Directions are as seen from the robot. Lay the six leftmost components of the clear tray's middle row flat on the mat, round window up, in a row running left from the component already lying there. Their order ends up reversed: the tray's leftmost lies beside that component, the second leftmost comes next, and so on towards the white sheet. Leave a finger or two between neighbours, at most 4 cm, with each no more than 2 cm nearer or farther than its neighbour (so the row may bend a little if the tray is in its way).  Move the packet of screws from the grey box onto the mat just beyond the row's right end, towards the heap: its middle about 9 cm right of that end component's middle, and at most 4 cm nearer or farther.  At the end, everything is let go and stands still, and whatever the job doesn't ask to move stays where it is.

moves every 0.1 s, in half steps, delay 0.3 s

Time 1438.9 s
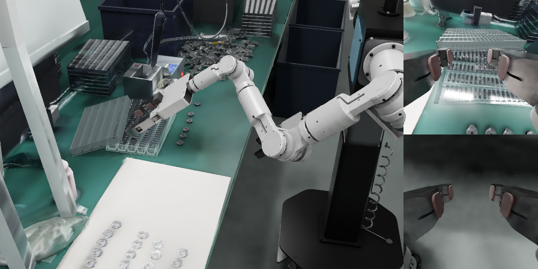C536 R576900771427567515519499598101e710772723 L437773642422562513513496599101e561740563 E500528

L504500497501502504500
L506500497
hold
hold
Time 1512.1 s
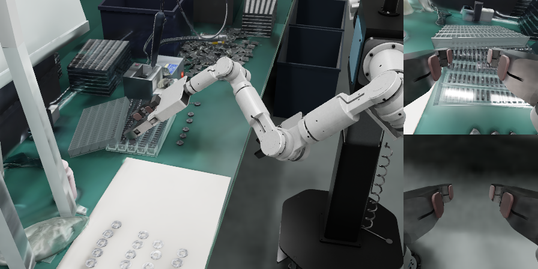C536 R576900771427567515520499598101e710772723 L436776641424564513514497599102e559739562 E500528

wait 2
L498496498
L498492500
L500490500
L498490498
L498488500501498504500
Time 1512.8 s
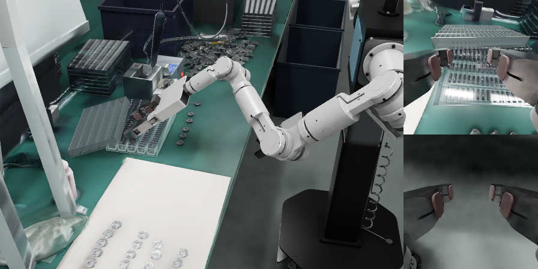C536 R576900771427567515520499598101e710772723 L436776641425564513514497599101e559738563 E500528

L498486500
L500488502501500504500
L504494501
L506498501501500504500
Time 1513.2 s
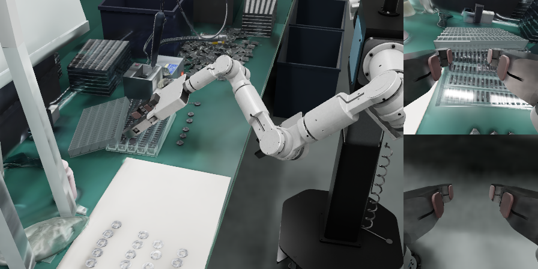C536 R577900771427567515520499598101e710772723 L435773641423563512513496599101e559738563 E500528

L504498501
L504500501
L504496501500502502500
L502496500
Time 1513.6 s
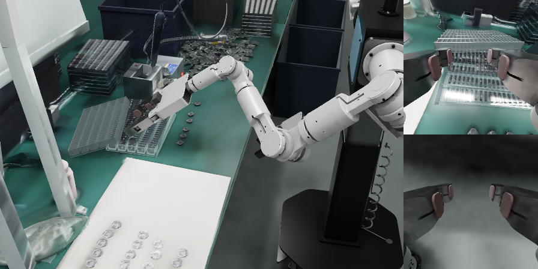C536 R577900771427567515520499598101e710772723 L436773642422561513513496599101e559740562 E500528

L502500498500500502500
L504502499
L506504499498500502500
L504502499
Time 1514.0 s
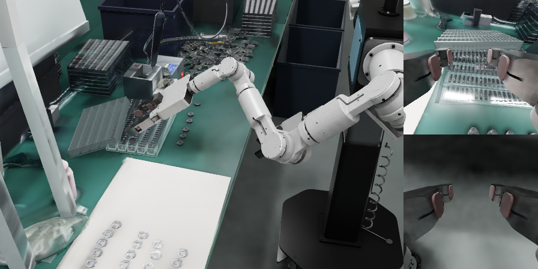C536 R577900771427567515520499598101e710772723 L437772641421560514514496599101e560741561 E500528

Le511512502
Le509510502
hold
hold
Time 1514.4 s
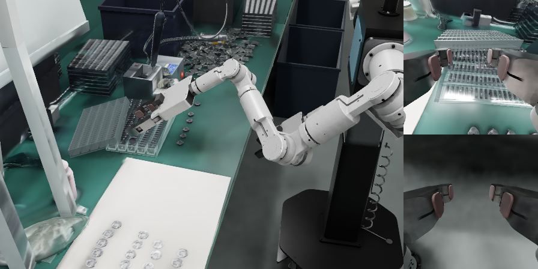C536 R577900771427567515520499598101e710772723 L438773641421559513514496599101e561742561 E500528

hold
L500502498
L500504500
L500506500
L502506500
L502506500
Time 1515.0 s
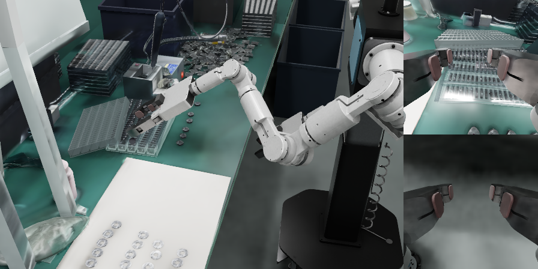C536 R577900771427567515520499598101e710772723 L438773641421559513514496599101e562743561 E500528

L500504500
L500504500
L500504500
L500504500
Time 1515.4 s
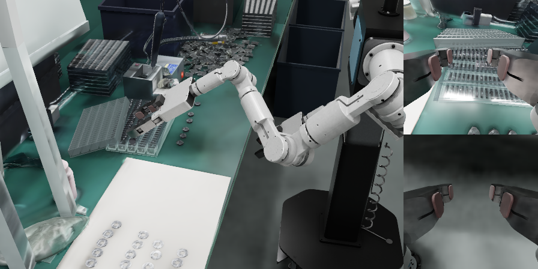C536 R577900771427567515520499598101e710772723 L438774642421559513514496599101e562744561 E500528

L500506500e508510500
L500506500e508510500
L500504500
L500502500
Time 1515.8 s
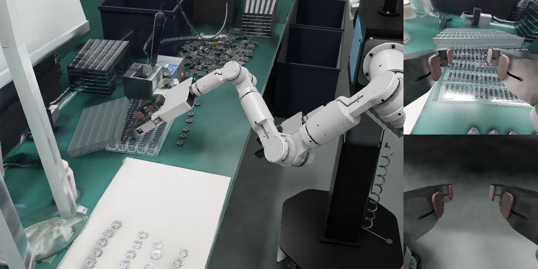C536 R577900771427567515520499598101e710772723 L438775642420559513514496599101e562744561 E500528

L500504500
hold
hold
hold
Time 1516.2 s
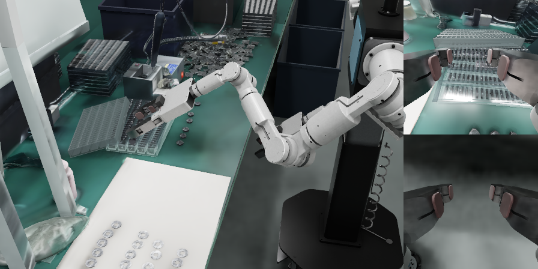C536 R577900771427567515520499598101e710772723 L438775642420559513514497599101e563745562 E500528

hold
L500502500
L498506500
hold
L498502500501500496500
hold
L496498501500498498500
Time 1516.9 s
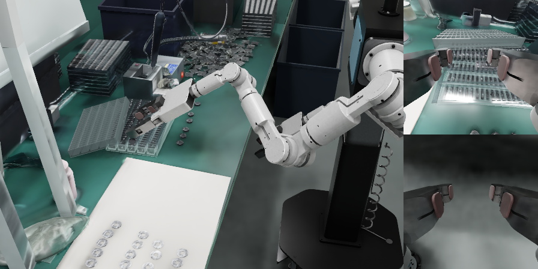C536 R577900771427567515520499598101e710772723 L437775642420558514515497599102e563745562 E500528

L496502501499500496500
hold
L496500499499498496500
hold
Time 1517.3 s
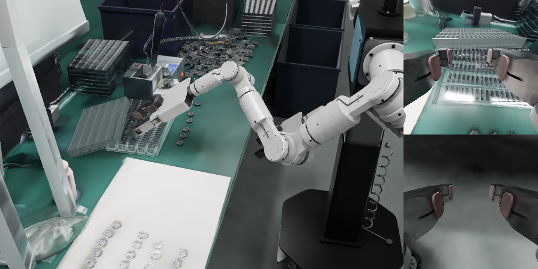C536 R576900771427567515520499598101e710772723 L437775642422561514515497599102e562743563 E500528

L498500502
L498502500e494496489
L498502500e494496489
hold
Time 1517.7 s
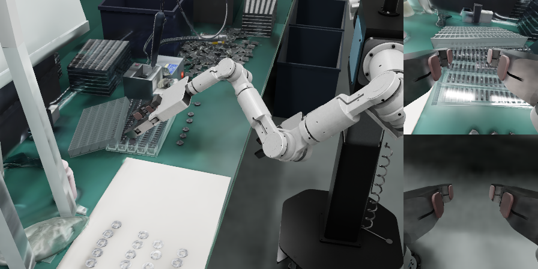C536 R576900771427567515520499598101e710772723 L436776642423562513514497599102e561741564 E500528

hold
L500498500
L502498500
hold
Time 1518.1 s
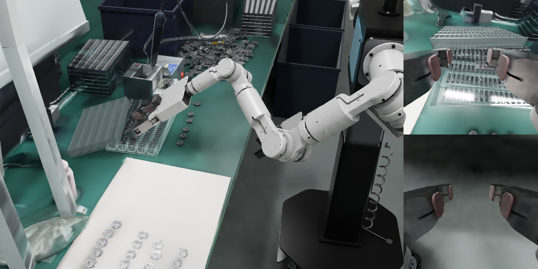C536 R576900771427567515520499598101e710772723 L436776642423562513514496599101e560740563 E500528

hold
hold
L498500500
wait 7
L502498500
L502494500
L500490500
L498488500
L498488500
L498488500
L496486501
L496486501
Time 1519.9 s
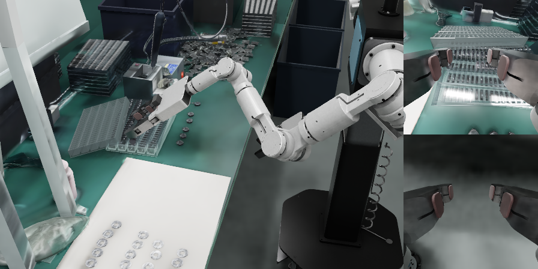C536 R577900771427567515520499598101e710772723 L436775642423563513513497599101e560739563 E500528

L498486500
L502492500500502502500
L504496501501502504500
L504498501501500506500
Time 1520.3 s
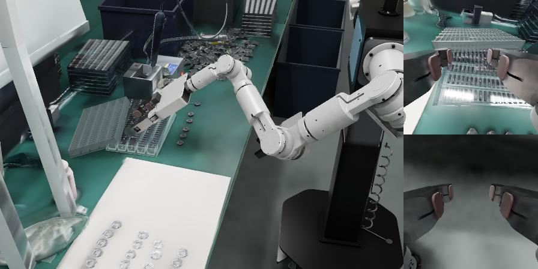C536 R577900771427567515520499598101e710772723 L436773642423563513513496599101e559739564 E500528

L504502499
L506504499
L504500499500500502500
L504500499
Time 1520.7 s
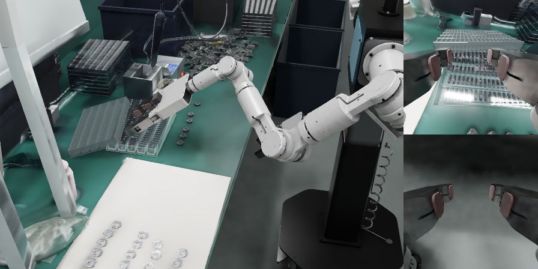C536 R577900771427567515520499598101e710772723 L436773642422561513513496599101e560740563 E500528

L506502499499500504500
L506500499
L504502499
hold
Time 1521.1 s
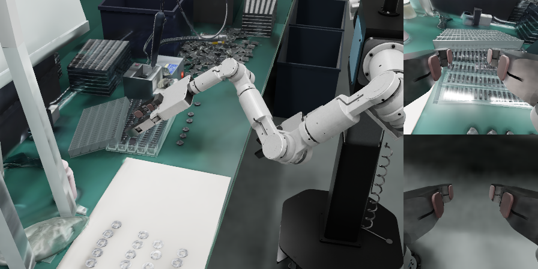C536 R577900771427567515520499598101e710772723 L437773642421559513513496599101e561742562 E500528

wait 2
L502500498
L501502496
L502504498
L502502498
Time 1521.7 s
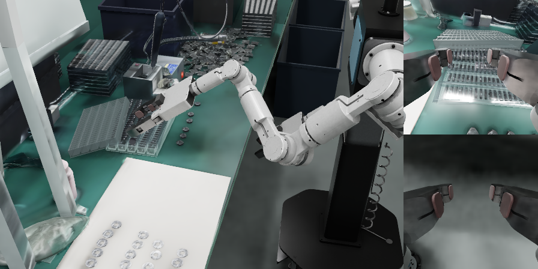C536 R577900771427567515520499598101e710772723 L438773642420559513513496599101e562743562 E500528

L502502498
L500504500
L500506500
L500504498
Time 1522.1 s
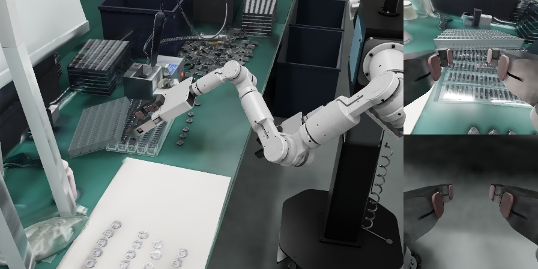C536 R577900771427567515520499598101e710772723 L438774641420559513513496599101e562744561 E500528

L502504500e509510502
L500504500e509510502
L500506500
L502504500
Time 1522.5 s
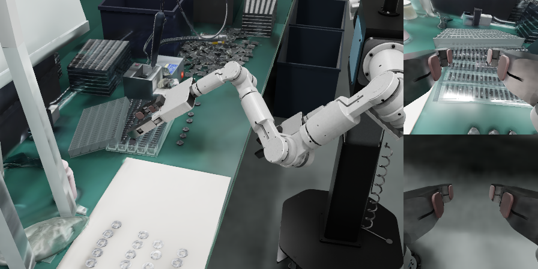C536 R577900771427567515520499598101e710772723 L438775641420559513513496599101e562744561 E500528

L502504500
L500504500
hold
hold
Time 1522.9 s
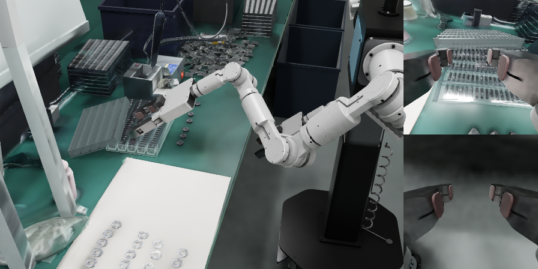C536 R577900771427567515520499598101e710772723 L438775641420558513514496599101e563745561 E500528

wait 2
L498504500500500498500
L498504502499500496500
L498502500
L498500500501500496500
L498502500501500494500
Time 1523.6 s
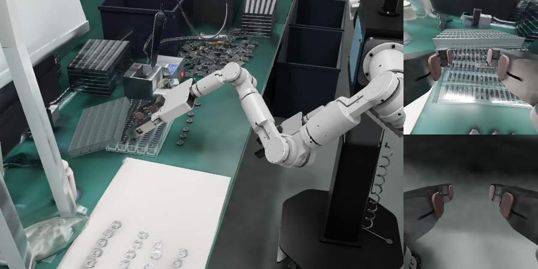C536 R577900771427567515520499598101e710772723 L437775642420559513514497599101e563744562 E500528

L496500501499500494500
L496500501
L496500499499500496500
L496502501498500492500e484476503
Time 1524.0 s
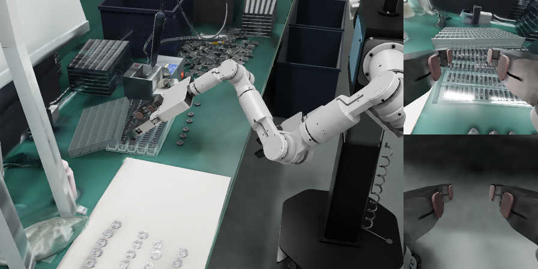C536 R577900771427567515520499598101e710772723 L437775642423562513515497599101e561742563 E500528

L496500501e485480499
hold
L498502498
L498504500
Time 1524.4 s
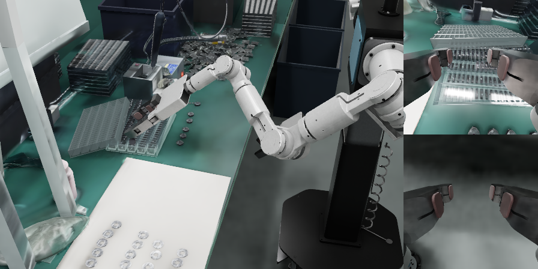C536 R577900771427567515520499598101e710772723 L436775642425565513514496599102e559738564 E500528

hold
hold
L502498500
hold
